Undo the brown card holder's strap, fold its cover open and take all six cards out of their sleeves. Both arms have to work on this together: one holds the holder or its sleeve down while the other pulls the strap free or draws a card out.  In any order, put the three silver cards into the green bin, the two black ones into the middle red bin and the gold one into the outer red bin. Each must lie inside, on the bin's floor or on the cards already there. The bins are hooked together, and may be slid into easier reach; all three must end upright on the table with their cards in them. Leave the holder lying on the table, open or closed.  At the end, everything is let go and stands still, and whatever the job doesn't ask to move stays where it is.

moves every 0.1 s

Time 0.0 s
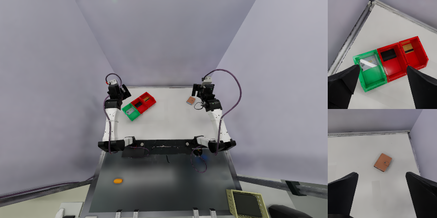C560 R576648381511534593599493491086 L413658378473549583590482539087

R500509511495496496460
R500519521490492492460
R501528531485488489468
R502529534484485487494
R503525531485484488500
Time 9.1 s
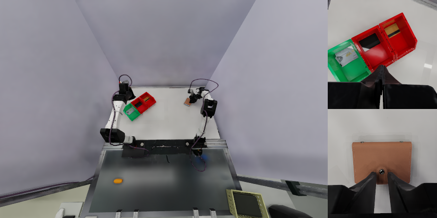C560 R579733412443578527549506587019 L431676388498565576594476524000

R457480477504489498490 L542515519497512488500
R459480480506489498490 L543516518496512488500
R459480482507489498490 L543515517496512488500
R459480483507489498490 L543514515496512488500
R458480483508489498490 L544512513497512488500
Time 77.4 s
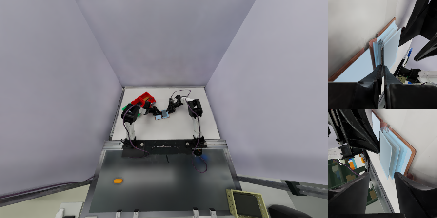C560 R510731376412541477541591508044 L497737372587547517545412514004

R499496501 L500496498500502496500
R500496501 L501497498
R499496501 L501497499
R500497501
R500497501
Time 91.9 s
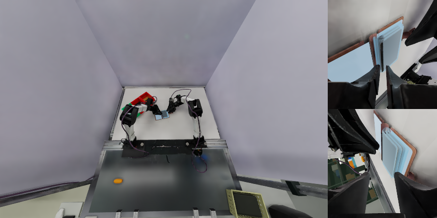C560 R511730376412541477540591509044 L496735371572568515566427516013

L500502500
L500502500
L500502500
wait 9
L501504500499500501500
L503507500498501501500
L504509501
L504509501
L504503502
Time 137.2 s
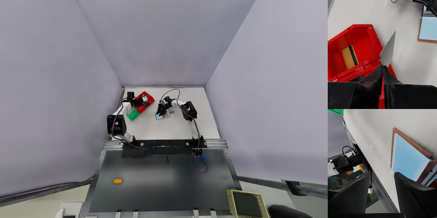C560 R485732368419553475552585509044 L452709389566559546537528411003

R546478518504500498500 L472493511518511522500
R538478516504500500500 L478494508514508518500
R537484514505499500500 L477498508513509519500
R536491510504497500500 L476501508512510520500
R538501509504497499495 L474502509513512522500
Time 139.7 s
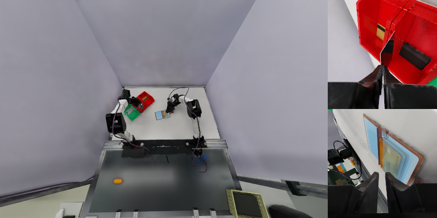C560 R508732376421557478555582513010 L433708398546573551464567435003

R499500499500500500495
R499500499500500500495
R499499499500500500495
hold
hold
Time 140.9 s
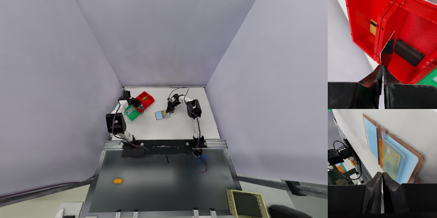C560 R508733376421557478555582513000 L430711397540576551463564433003

L489487500506493505500
L488488500506493505500
L490489500506494504500
L493490501505495503500
L495489502505496501500
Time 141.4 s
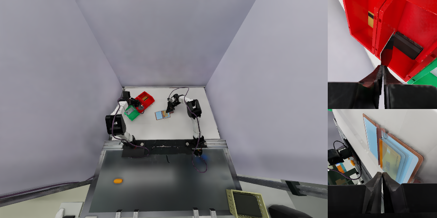C560 R508733376421557478555582513000 L427710397533577555463564432003

L497489502504497501500
L498490501504498500500
L498490501504498500500
L499491501504498500500
L499493501
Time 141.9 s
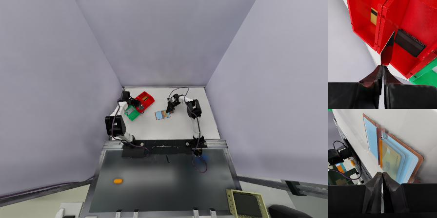C560 R508733376421557478555582513000 L427708397532575558464566434003

L499497501
hold
L500502500
L501502500
L501502500
L501502500
L501502500
L501502500
L500502500
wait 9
R501504502500501501500 L500516499
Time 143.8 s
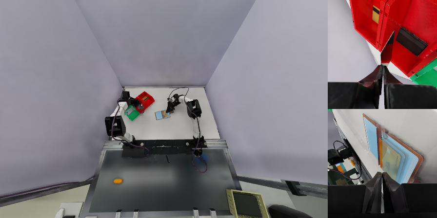C560 R508733376421557478555582513000 L427707397531574559465567434003

R502508504 L500532499498500500500
R502510504 L500537499
R502514503 L500538502
R502517502 L499533506503500501500
R502517501 L499527507505500501500
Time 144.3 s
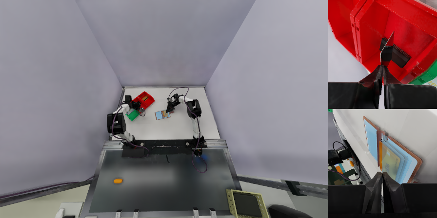C560 R507733377420557479555582515000 L427724394532577555465563431003

R502515500 L499522508505500501500
R508525499498501496500 L499509509505500501500
R513537498499501491500 L499501508504500501504
R517548497500501487500 L499499505502500501515
R521558496500500483500 L500499503501500501515
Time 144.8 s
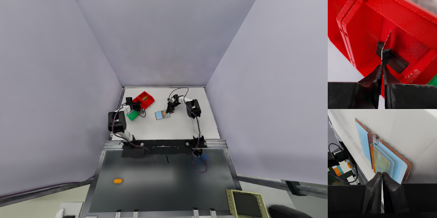C560 R508737377422559479557581515000 L427727397532575558465566434009

R519548497500500486500 L498495499501500501513
R519547496500500486500 L497495492
R518546496500500486500 L496486490
R519546496500500486500 L495478488
R519546496500500486500 L493464487
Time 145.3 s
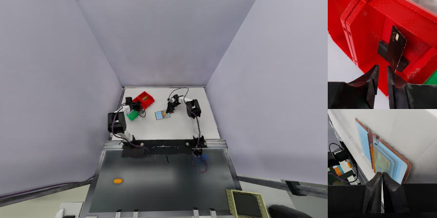C560 R508737377422558479556581515000 L427726395532576557465565433016

R519546495500500486500 L492451490
R519546495500500486500 L494454496
R519546496500500486500 L503464497500496494500
R518546495500500486500 L512480496497492488500
R518546495500500486500 L519487495494487482500
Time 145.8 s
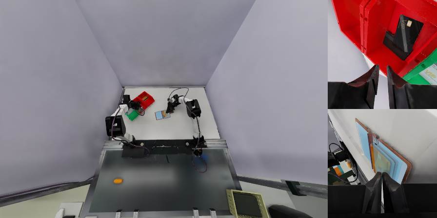C560 R508737377422558479556581515000 L425716393531576557471565429016

R519546496500500486500 L524484498495485478500
R519546496500500486500 L529481499495484476500
R519546496500500486500 L530478500495483475500
R519546496500500486500 L531477501495483475500
R519546495500500486500 L531476502496483475500
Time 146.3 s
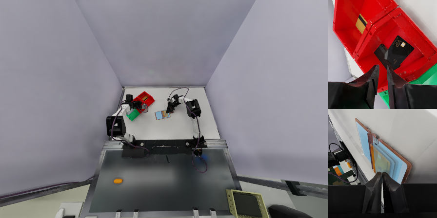C560 R508737377422558479556581515000 L433717390536575555501558419016

R519546495500500486500 L532475502495483474500
R519546496500500486500 L532474502495484474500
R518546495500500486500 L533474501495484474500
R519546496500500486500 L534474501495485474500
R519546496500500486500 L535476500494485475500
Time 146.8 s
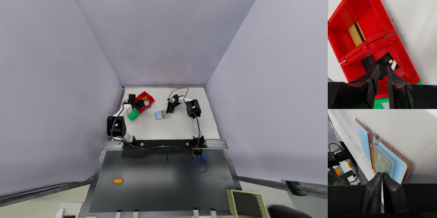C560 R508737377422558479556581515000 L443717388543573554532544416016

R519546496500500486500 L535478500493485475500
R518546495500500486500 L535482499491485476500
R519546496500500486500 L535485499489486476500
R518546496500500486500 L534489498488486477500
R519546495500500486500 L534492499487486477500
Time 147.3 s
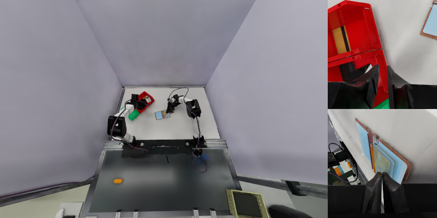C560 R508737377422558479556581515000 L453717385549570551555520419016

R519546496500500486500 L535495499486487478500
R518546496500500486500 L535498499485487479500
R519546496500500486500 L535498498484487480500
R519546496500500486500 L535498498484487480500
R519546496500500486500 L535497499484487480500
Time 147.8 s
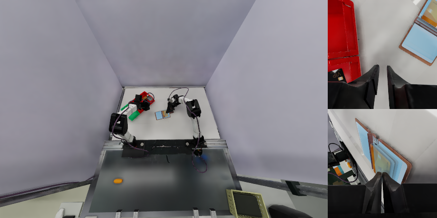C560 R508737377421558479556581515000 L463722382554572544570490429016

R519546496500500486500 L535496500484486481500
R518546495500500486500 L536497499483486482500
R519546496500500486500 L536497499483486482500
R519546496500500486500 L536497500482487483500
R519546496500500486500 L535497500482487483500
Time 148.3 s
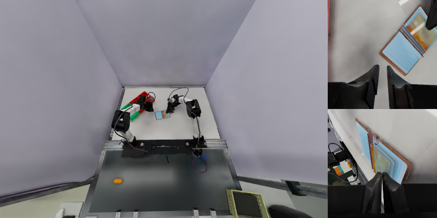C560 R508737377421558479556581515000 L473728378558573536578463449016

R519546495500500486500 L535497500482486484500
R519546496500500486500 L535497498482486485500
R519546496500500486500 L535497498481486485500
R518546495500500486500 L535498499481486486500
R519546496500500486500 L534498500481486486500
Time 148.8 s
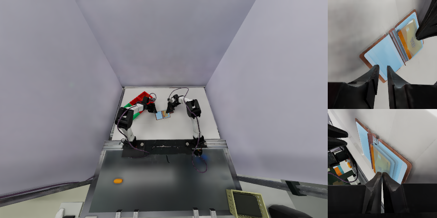C560 R508737377421558479556581515000 L482733374561575527579444476016

R519546496500500486500 L534498499481486487500
R518546496500500486500 L527493502487490489500
R518546496500500486500 L525492503488490490500
R519546496500500486500 L524492504490491491500
R519546496500500486500 L524493504490492491500
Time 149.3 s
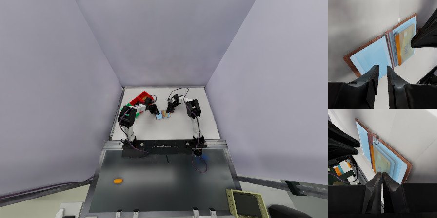C560 R508737377421558479556581515000 L489737372563575521577436501016

R519546496500500486500 L521492503493495492500
R519546496500500486500 L519491504494496493500
R519546495500500486500 L517490505496496493500
R519546495500500486500 L518490505496496493500
R519546495500500486500 L518492503495496493500
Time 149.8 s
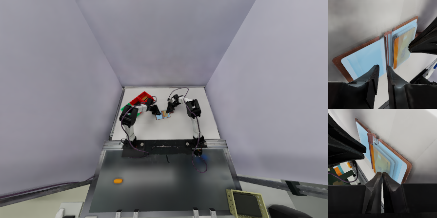C560 R508737377421558479556581515000 L492738371564575518574434513016

R519546496500500486500 L518493502494497494500
R519546496500500486500 L517494502495497494500
R519546496500500486500 L514494503497498495500
R518546496500500486500 L511494502498500496500
R519546495499500486500 L509494502500501497500
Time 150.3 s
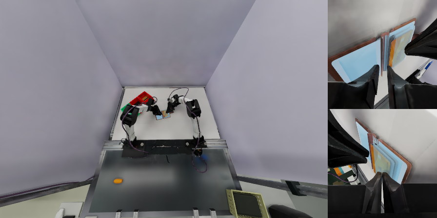C560 R508737377421558479556581515000 L495738371565574517571433521016

R519546496500500486500 L508494502500501497500
R519546496500500486500 L508494503501501497500
R518546495500500486500 L508494502501502497500
R518546496500500486500 L507494503501502498500
R519546496500500486500 L505494503
